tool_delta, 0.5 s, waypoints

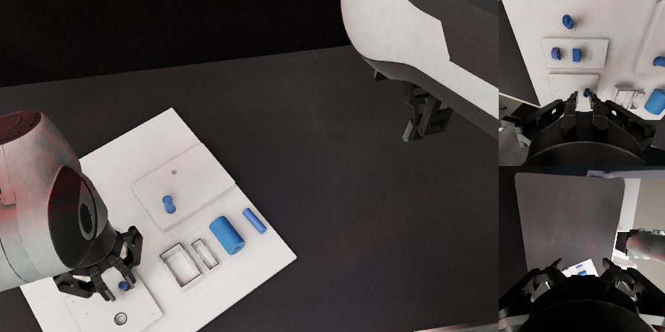R 173 482 381, 1 100 3, 23 2 -97, 85. L -203 752 250, 16 97 -20, 80 -1 60, 25. Camera 797, 0 85 52, 100 0 0

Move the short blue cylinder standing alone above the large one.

R500500500500500500501 L515549442501497501509
